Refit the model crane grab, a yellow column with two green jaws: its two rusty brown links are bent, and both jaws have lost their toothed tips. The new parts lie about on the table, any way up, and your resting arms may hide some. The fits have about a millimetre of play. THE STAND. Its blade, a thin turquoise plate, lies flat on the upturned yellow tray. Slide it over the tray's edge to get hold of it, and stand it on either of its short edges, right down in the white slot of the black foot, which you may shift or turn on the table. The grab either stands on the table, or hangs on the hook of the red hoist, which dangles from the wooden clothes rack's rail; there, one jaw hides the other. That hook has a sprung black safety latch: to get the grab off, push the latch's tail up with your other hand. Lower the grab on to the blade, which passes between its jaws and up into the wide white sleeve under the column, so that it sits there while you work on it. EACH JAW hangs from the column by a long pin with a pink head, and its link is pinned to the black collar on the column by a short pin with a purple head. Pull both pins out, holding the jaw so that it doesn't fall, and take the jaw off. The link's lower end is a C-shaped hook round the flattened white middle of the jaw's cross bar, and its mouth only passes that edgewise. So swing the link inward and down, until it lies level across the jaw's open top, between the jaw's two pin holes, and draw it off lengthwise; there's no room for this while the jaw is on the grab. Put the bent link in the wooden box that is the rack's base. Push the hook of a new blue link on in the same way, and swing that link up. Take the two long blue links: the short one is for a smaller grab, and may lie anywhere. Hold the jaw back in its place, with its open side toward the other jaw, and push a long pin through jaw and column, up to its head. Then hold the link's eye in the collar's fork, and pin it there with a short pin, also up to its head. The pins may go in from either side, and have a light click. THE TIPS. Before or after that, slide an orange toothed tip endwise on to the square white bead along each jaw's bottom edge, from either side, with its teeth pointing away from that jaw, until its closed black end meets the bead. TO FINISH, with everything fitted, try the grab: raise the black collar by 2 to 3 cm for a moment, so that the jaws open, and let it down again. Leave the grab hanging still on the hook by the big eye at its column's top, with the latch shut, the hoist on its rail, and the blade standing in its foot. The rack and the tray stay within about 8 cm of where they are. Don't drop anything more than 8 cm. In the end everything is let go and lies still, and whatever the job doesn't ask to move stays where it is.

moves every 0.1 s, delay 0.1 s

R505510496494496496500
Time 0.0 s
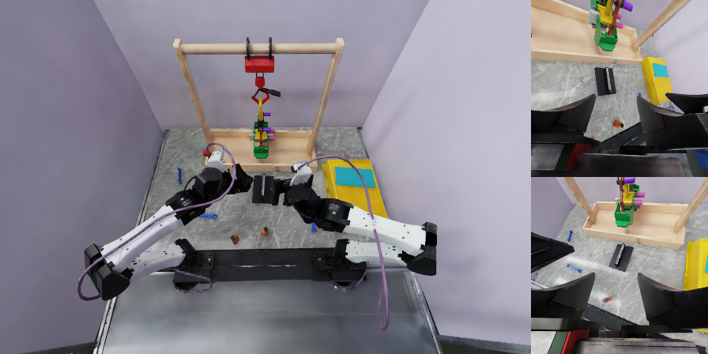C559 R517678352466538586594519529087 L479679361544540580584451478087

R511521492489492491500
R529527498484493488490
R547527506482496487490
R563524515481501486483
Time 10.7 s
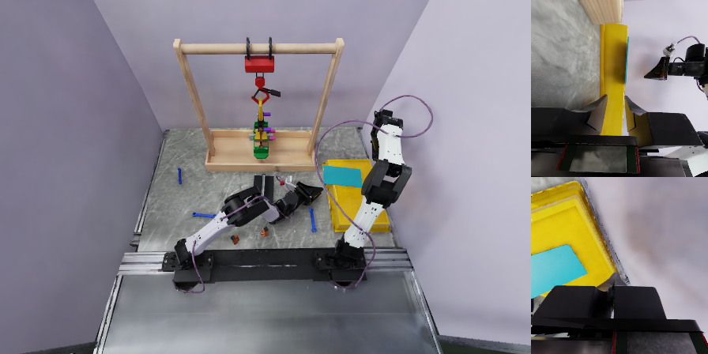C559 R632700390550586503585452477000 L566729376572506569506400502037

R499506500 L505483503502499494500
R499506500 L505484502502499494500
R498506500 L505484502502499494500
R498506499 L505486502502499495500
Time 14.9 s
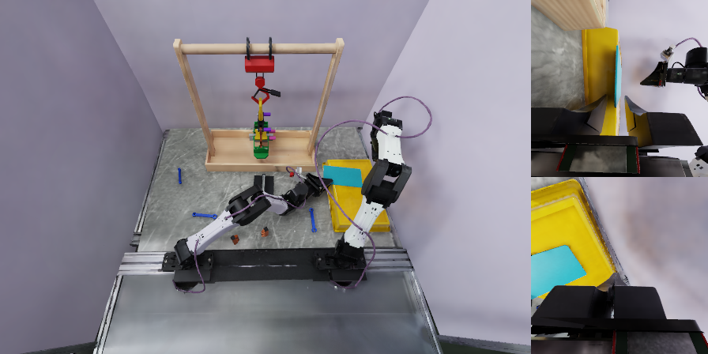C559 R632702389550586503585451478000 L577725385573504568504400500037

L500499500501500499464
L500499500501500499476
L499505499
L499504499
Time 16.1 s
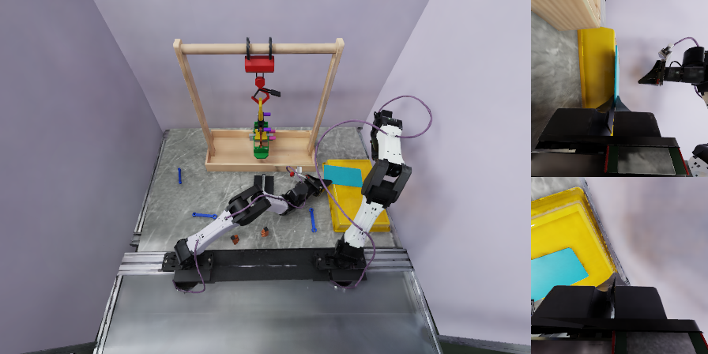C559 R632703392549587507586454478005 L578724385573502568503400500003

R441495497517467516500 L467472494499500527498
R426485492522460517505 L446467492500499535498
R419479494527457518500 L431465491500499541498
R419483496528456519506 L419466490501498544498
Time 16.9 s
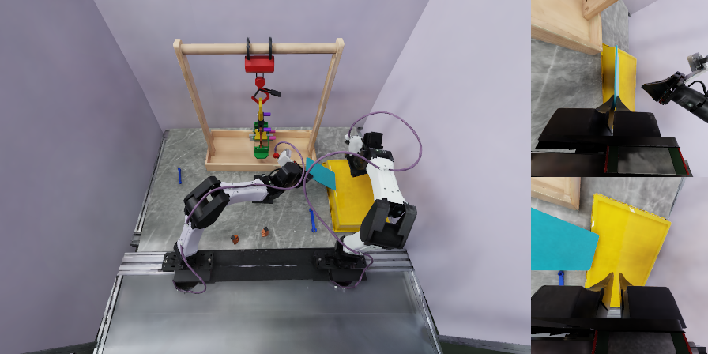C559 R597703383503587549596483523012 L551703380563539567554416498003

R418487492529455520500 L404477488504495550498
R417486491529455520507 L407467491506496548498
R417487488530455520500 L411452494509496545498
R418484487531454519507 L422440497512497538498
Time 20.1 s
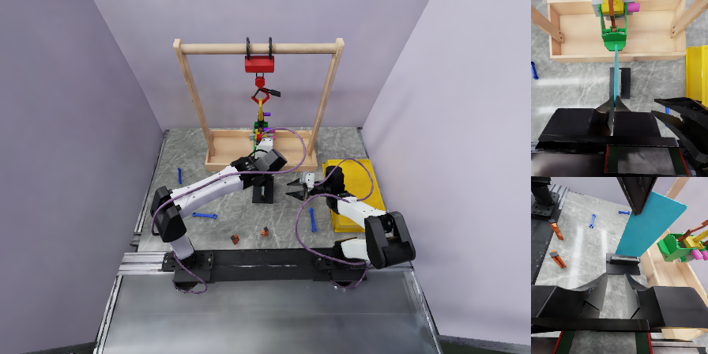C559 R523704363403518518513473595035 L498687374502565576600502495003

hold
hold
hold
hold
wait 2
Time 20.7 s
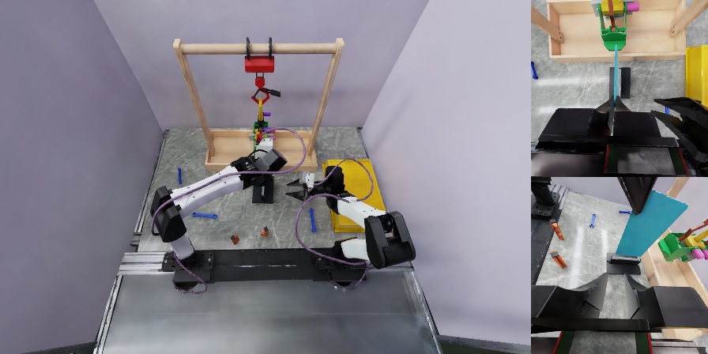C559 R524704363403518518513473596035 L498687374503565576600501495003

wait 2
L501501500501500499498
L502503501501499498498
L502505500
L502508500
L501508500
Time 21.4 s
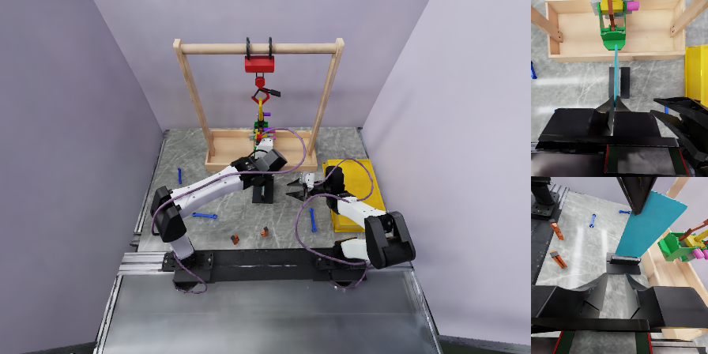C559 R524704363403519518513473596035 L498687374503566575600501495003

L501505500
L503501501
L504499502502500497498
L504502502502500498498
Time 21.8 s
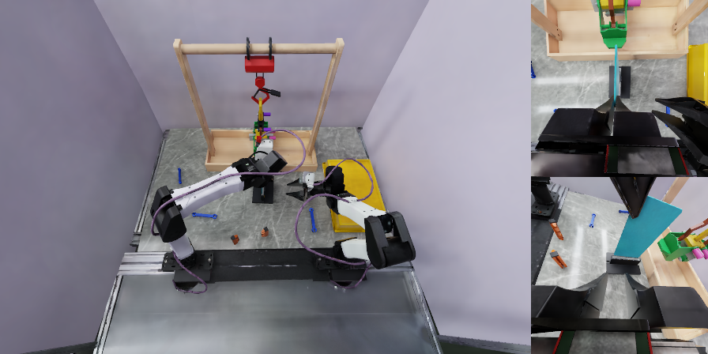C559 R524704363403519518513473595035 L498689374502566575600501496003

L504506502
L503510501
L502513500
L502513500
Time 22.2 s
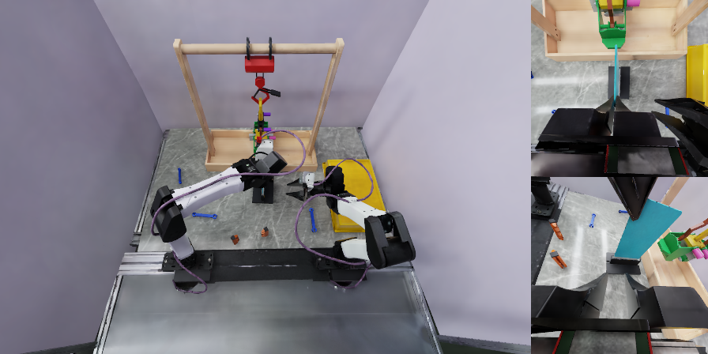C559 R524704363403519518513473595035 L499690374503566575600501496003

L502512501
L501512500
L500513500501500500498
L500513500
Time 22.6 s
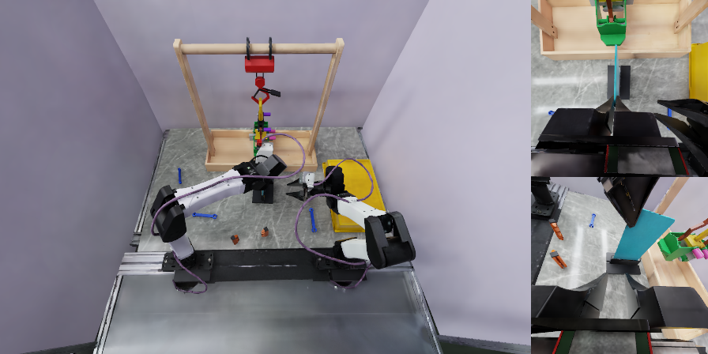C559 R524704363403519518513473595035 L499694374503566575600500496003

L500514499
L500515499
L500516499
L500516498500500500498
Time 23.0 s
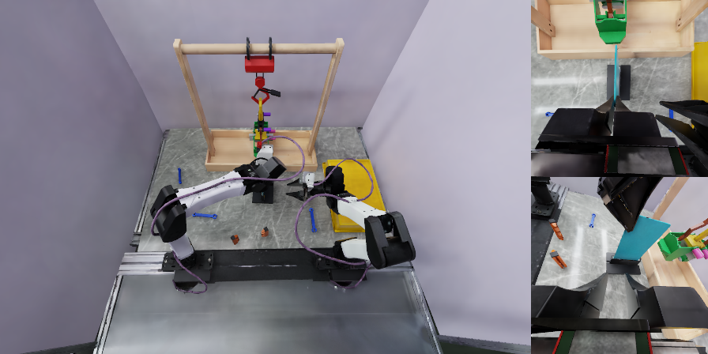C559 R524704363403519518513473595035 L499697374503565576600500496003

L500516498
L500514498
L499515498499500501498
L499515498
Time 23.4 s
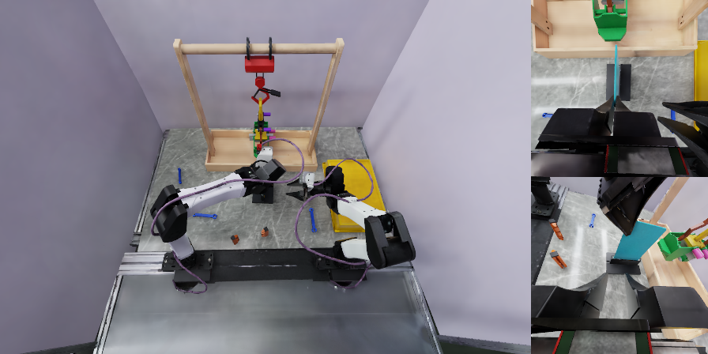C559 R524704363403519518513473595035 L499700374503565576600500496003

L499516498
L499515498
L499513498
L499511498
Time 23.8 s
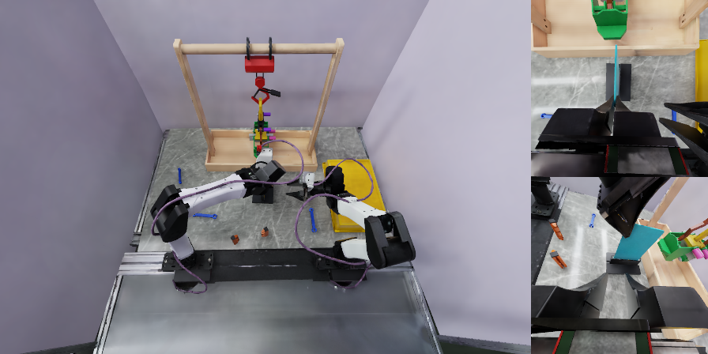C559 R524704363403519518513473595035 L499701374503565576600500496003

L499510498
L499509498
L499507498
L499506498
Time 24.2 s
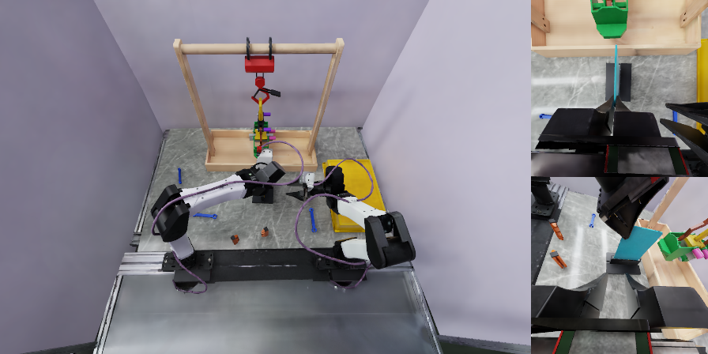C559 R524704363403519518513473595035 L499702374503565576600500496003

L499506498
L499505498
L498505499
L498505499
R510499498498501500500 L499503499
R520499496495503499500 L500500500500500500498
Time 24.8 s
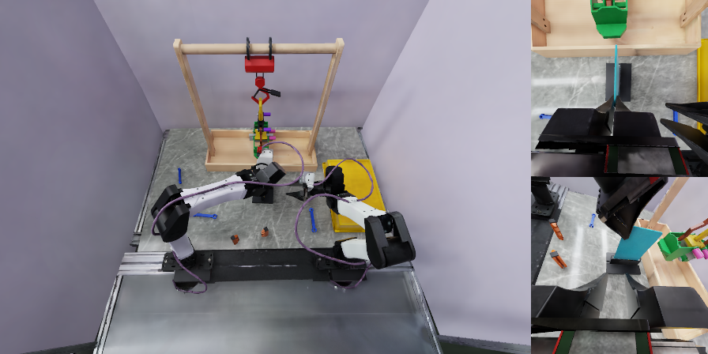C559 R524704363403519518513473595035 L499703374503565576600500496003

R525494510491510499500 L500500500500500500535
R525490524488516499500 L499500500500500500534
R514488538485519501500 L496501499499499501529
R506490546481523502500 L493500498499498502500
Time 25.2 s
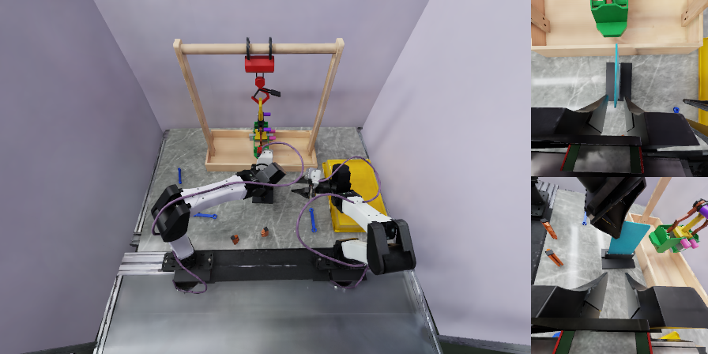C559 R530701367406520527522475594035 L499703373503565576600501496035

R501493551477525506493 L491494490499497503500
R497491554477527509493 L488488481498497504500
R493485555479528513491 L486478471498499506500
R492480557481529516500 L484466465498500506500
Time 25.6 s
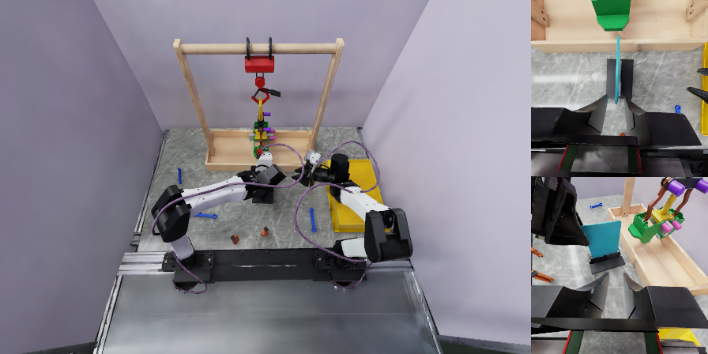C559 R531698381413524543543493590029 L498705370501567574600503497036

R491475558483529520494 L486439475503501502500
R491472558484530523500 L489414487508501497500
R490469557485529527494 L494400512517500491500
R489466555487529530500 L496399529522499489500
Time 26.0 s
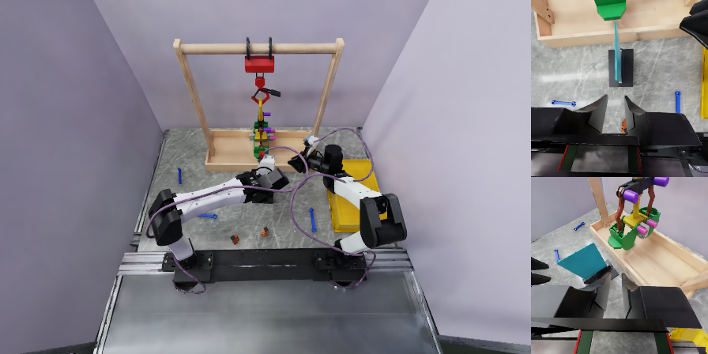C559 R527693396423520560563515576022 L498695363503568573600504493036

R489462554489527534495 L495418549527498492500
R490460553490526536500 L496432565530498494500
R490457551492525540494 L495445578533497495507
R490455549493524542500 L496452583535496496507
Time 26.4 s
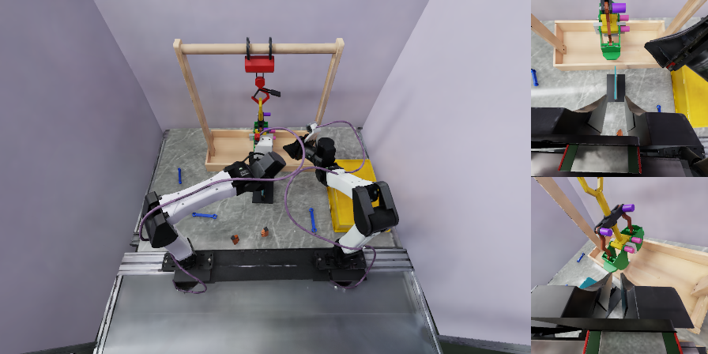C559 R523686410435510575571541557017 L500676375508552585600496493036

R491453544495522545494 L496461583535496498508
R492452542496520547500 L498466583535496499500
R495451538497518550500 L497478579530496502505
R497450535499516552500 L494486574526495503500
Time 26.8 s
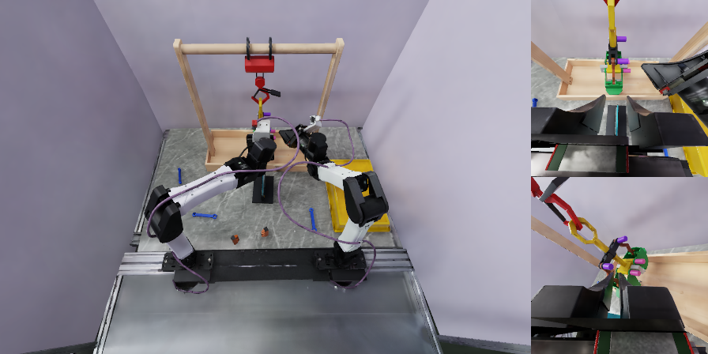C559 R519676422450495586561569539011 L498672399505527596600496496045

R497453530500513552500 L495484563523496502500
R497456526501511552500 L497481553521497501500
R495462520502507548495 L499475539518499499500
R494468516503504544495 L501469528516500498500
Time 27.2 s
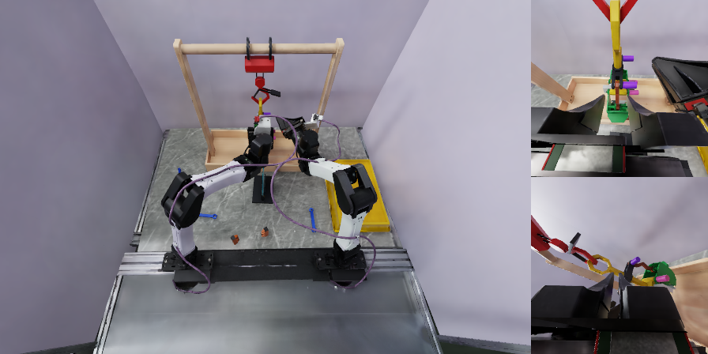C559 R516666431467479592530590531010 L496678417499512599600502501047

R497475511503503536492 L502464518513501497500
R500479508503502530500 L502461511511502496500
R503485504503502521500 L502464508509502496500
R504487503503502514500 L501469506507501497500
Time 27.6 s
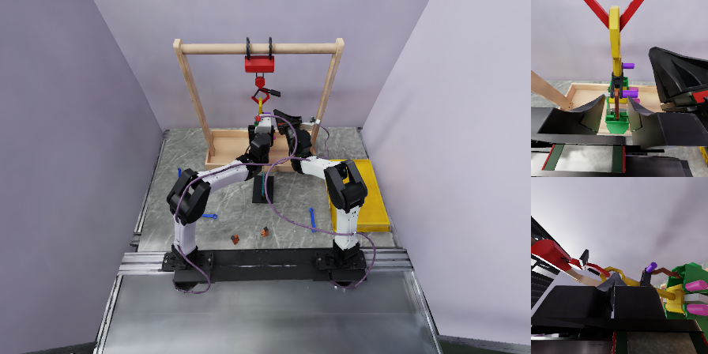C559 R513661434477471593505595531000 L497677421498506600600502502047

R503492502503501509500 L500472506506501498500
R501495501502501506500 L500473506505501498500
R500497501502500505500 L500476505505501498500
R499498501502500504500 L499484503503501499500
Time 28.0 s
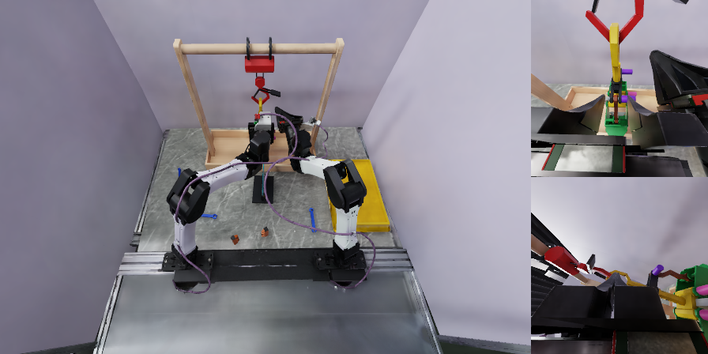C559 R515658435482467593496595532000 L497673423499502600600500501047

R498499501501500503500 L499493500
L500497499
L500497499
R500498500 L499498499
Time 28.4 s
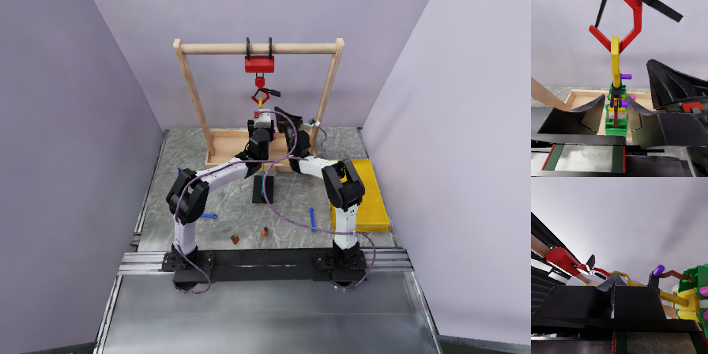C559 R514658435483466593494594533000 L497670423499500600600500501047

L499498499
L499498499
L499498499
L499498499
L499498499
L499498499
L499498499
L499498499
L499498499
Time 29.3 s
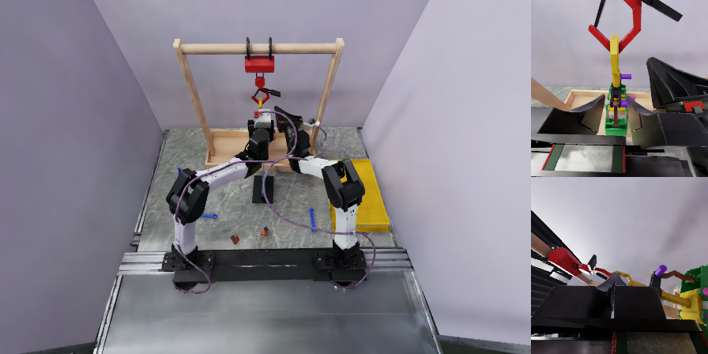C559 R514658435483466592493594534000 L497671423500500600600500500047

L499497499
L499497499
L499498499
hold
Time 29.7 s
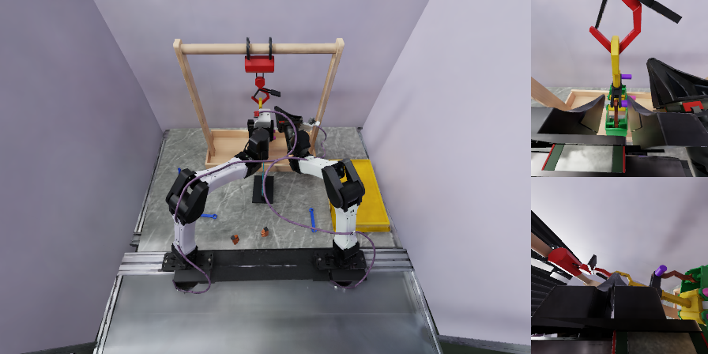C559 R514658435483466592493594534000 L497670423500500600600500500047

hold
L500502500
hold
R497498504499499499500 L500502500
R495494508497499498500 L500502500
R494487511498498498500
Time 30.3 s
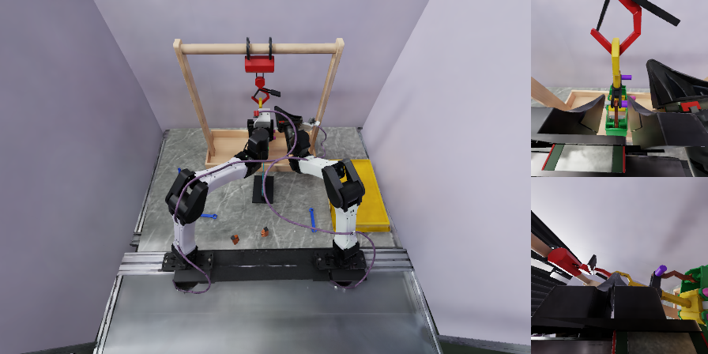C559 R514657435483466592493594533000 L497669423500500600600500500047

R493484511
R494484509 L500502500
R495485507498498499500
R496486504
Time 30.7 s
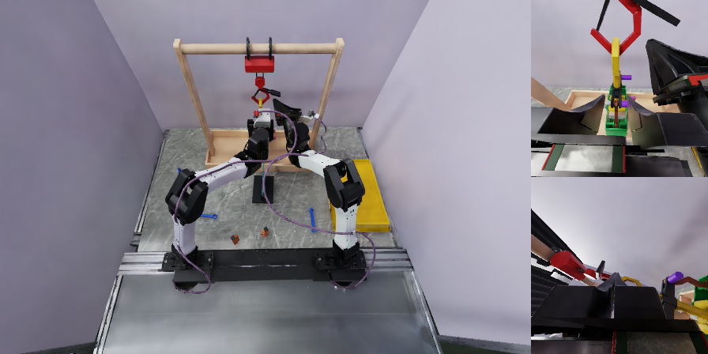C559 R512650438482465592493594534000 L497669423500500600600500500047

R498484502
R499480500 L501502500
R500475498500499500500 L502503500500501500500
R501469495 L502504508
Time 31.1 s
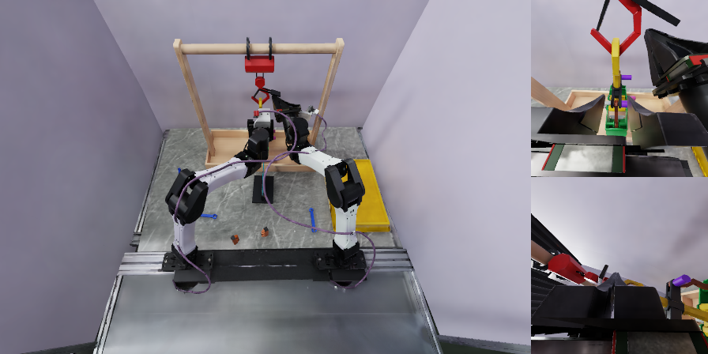C559 R511647440482468593494595532000 L497669423500500600600500500047

R502465493 L501504516
R503462492 L501505525
R503459491503499501500 L502507532499500500500
R504461489504499502500 L505515527
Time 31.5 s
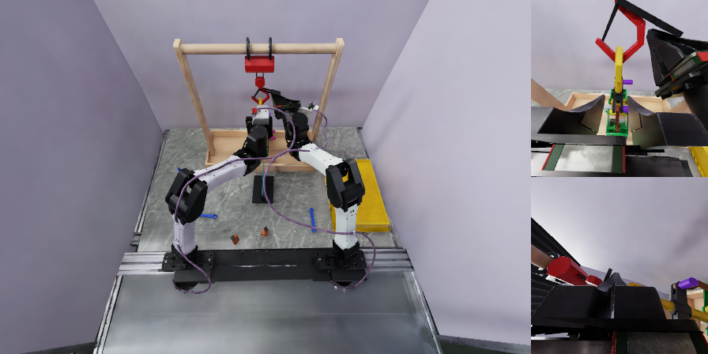C559 R511644442481470593495595530000 L495666426499497600600498501047

R505460488505499502500 L507523524496501503500
R505461487505499502500 L508524520495502503500
R505461488505499502500 L508520520496502502500
R505461487505499502500 L506518519497502502500
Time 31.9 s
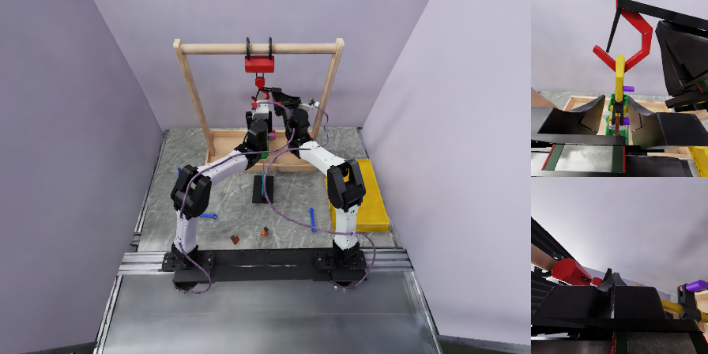C559 R510641442481470594495595530000 L495667432497498600600498503047

R505464487505499502500 L505518517497502502500
R505467487505499502500 L505519516497502502500
R505469486505499503500 L506519516497502502500
R505470486505499503500 L506519516497502502500
